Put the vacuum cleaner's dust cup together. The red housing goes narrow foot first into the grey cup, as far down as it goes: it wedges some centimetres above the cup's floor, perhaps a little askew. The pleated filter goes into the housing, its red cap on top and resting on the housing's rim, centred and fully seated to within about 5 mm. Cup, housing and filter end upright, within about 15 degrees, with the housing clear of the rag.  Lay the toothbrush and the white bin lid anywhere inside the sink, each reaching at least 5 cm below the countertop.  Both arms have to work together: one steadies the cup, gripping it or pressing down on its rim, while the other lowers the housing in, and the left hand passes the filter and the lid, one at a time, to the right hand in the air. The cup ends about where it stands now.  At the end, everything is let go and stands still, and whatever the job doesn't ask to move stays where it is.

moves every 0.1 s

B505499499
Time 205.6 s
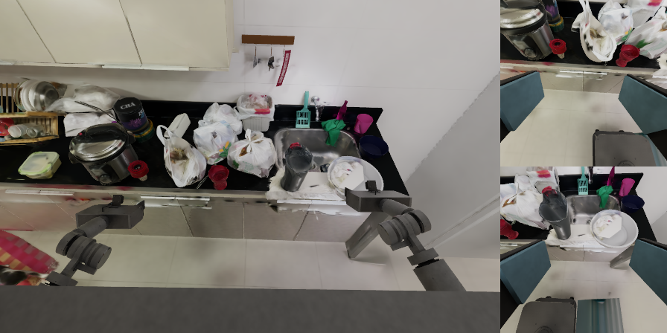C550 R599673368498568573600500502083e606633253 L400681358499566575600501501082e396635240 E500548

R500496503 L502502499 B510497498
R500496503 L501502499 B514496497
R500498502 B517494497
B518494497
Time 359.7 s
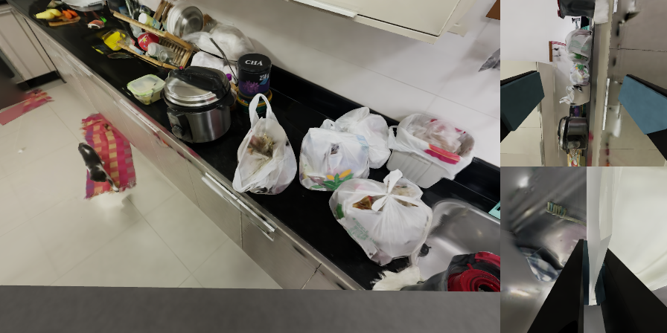C551 R690716291524596511466498594004e660599242 L464662270585500553500600500082e392618187 E500548

R500503500
R500503500
R500503500
R500500500
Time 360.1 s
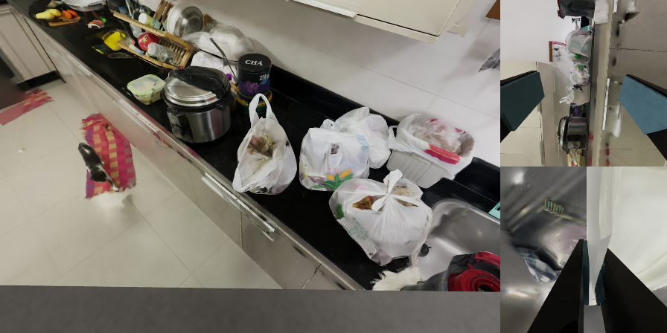C551 R691717291524596511466498594004e659600243 L464662270585500553500600500082e392618187 E500548

R500500500
hold
R500500500
hold
R500500500500500500537
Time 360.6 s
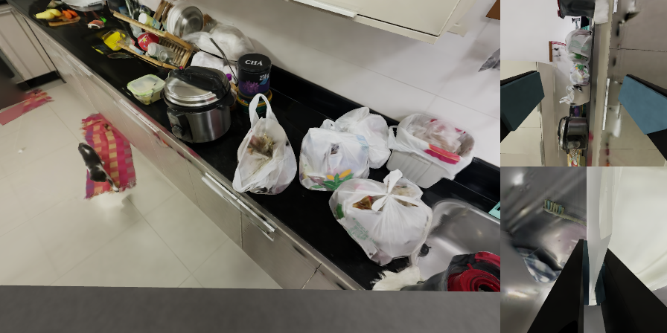C551 R691717291524596511466498594010e659600243 L464662270585500553500600500082e392618187 E500548

R500500500500500500537
R500500500500500500524
R500500500500500500505
hold
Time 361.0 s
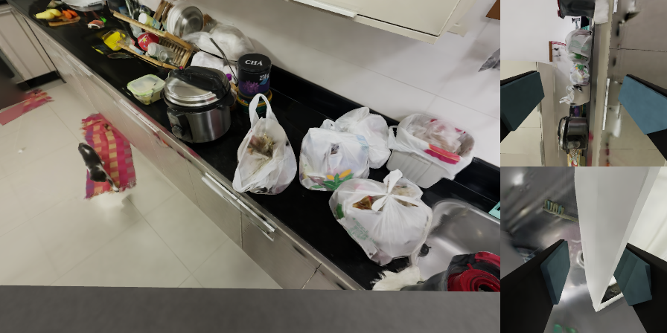C551 R690717291524596511466498594040e660600242 L464662270585500553500600500082e392618187 E500548

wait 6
R499496499
R498491499
R496480497
R493472496
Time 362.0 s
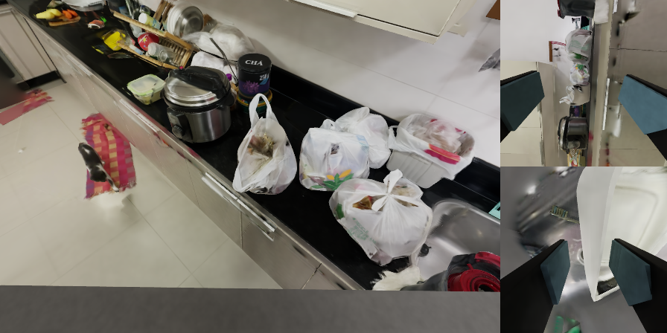C551 R688711290524597511465498594040e663594239 L464662270585500553500600500082e392618187 E500548

R497460497500496499500
R499451499500493499500
R505447501499489499500
R510445504499486499500
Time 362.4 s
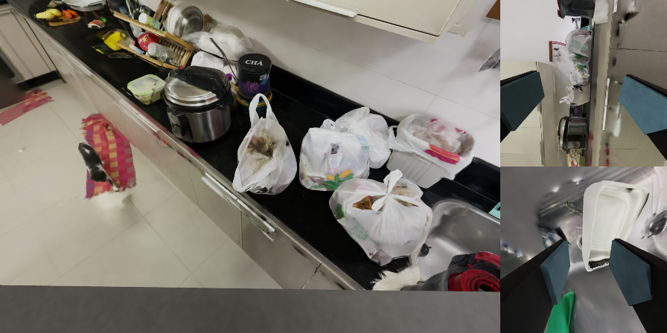C551 R688690290523597513453500588040e670578233 L464662270585500553500600500082e392618187 E500548

R510444505500485498500
R509443504500485498500
R506444503495485503500
R504444503492485507500
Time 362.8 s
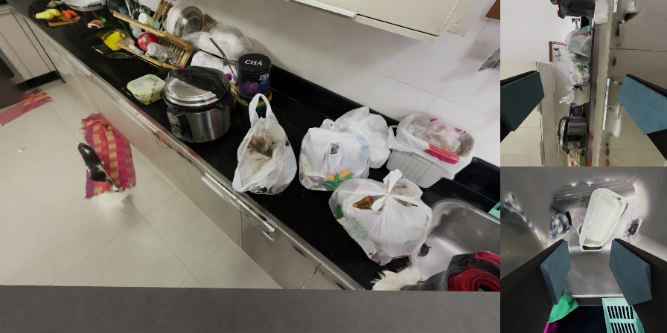C551 R691669290518597512435503576040e674562229 L464662270585500553500600500082e392618187 E500548

R501448506494486507500
R500453505494487507500
R499460505495489506500
R499466506496491505500
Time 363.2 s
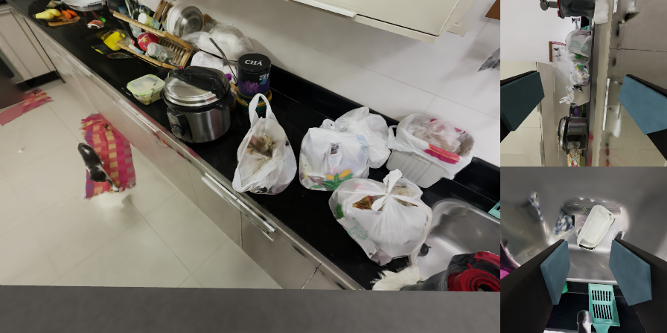C551 R691646291505600503420502560040e674561229 L464662270585500553500600500082e392618187 E500548

R499474504496493504500
R499479505498494503500
R499486503499496502500
R499492503500498502500
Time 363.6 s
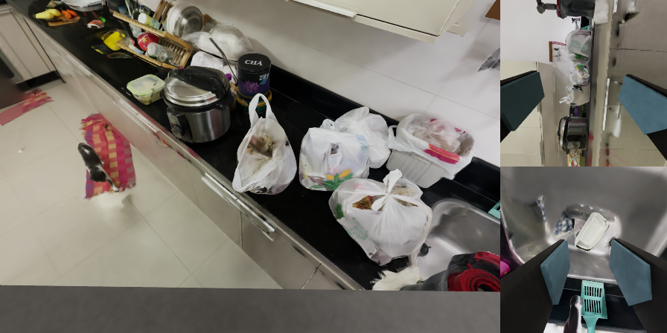C551 R691638292501600499415501553040e674564232 L464662270585500553500600500082e392618187 E500548

R500497501
hold
hold
hold
R500496500 L497500504498499498500
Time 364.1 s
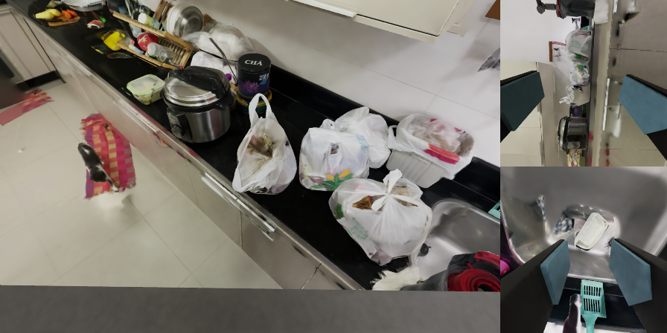C551 R691637292500600499415500553040e674565233 L464662270585500553501600500082e392618187 E500548

R499492500 L494500508497498497500
R500484501 L486500518493497494500
R500478501 L479500526489495490500
R500479502 L472501534486493487500
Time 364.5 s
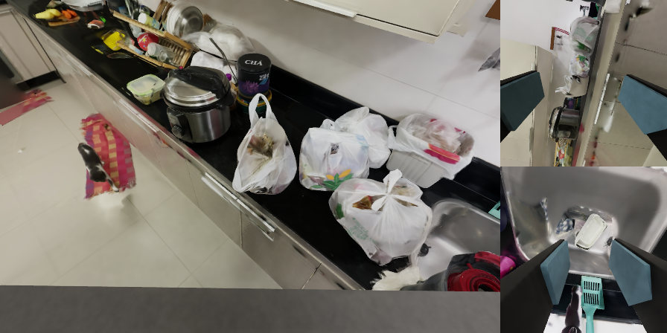C551 R691630292500600499415500553040e674565233 L457661279581497559514598486082e389620191 E500548

R500482501 L466501541482491484500
R500488501 L464500544481491483500
R500493501 L463500545481491483500
R500497501 L463500545481491483500
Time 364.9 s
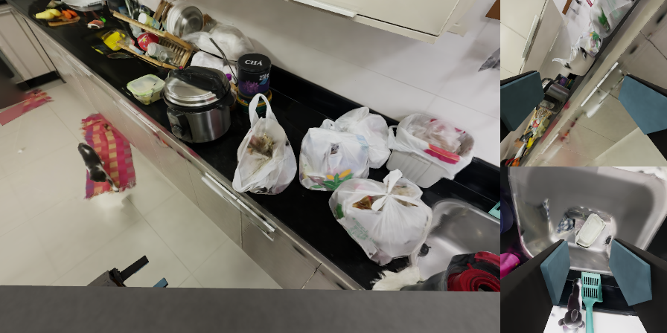C551 R691625293500600500415500553040e674565234 L441662299570497571542582461082e384624198 E500548

L463500545481491483500
L463500545481490483500
L463500545481490483500
L463500545481491483500
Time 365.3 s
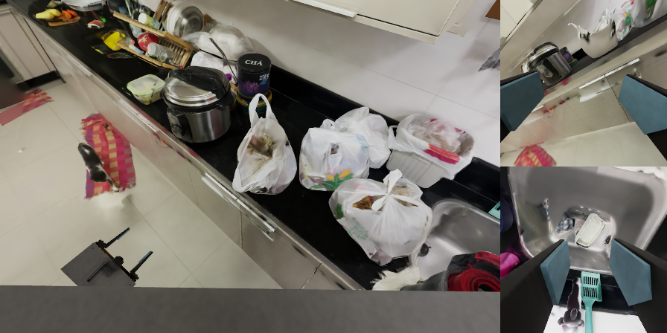C551 R691625293500600500415500553040e674565234 L424662319558504581568552448082e377625207 E500548

L463500545482491483500
L466499542483492485500
L469499539484493486500
L474499533487493488500
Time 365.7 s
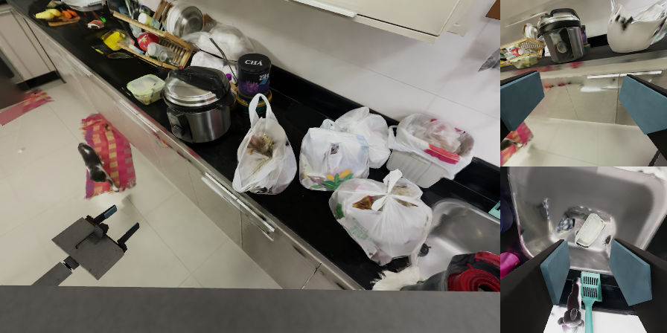C551 R691625293500600500415500553040e674565234 L410663335550513585582523448082e368625216 E500548

L477499528489494490500
L482499522491496491500
L486499518493497494500
L491500512495498496500
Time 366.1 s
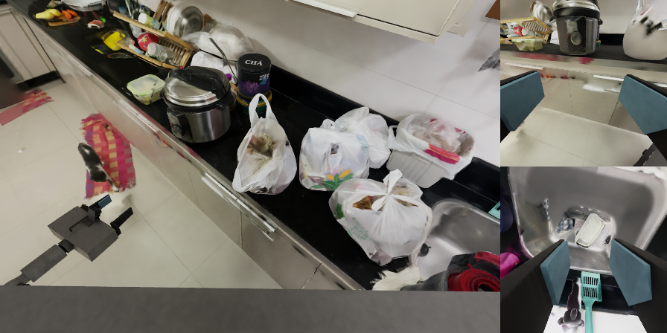C551 R691625293500600500415500553040e674565234 L402662345546519587588504453082e362623224 E500548

L495500507497499498500
L498500503
hold
hold
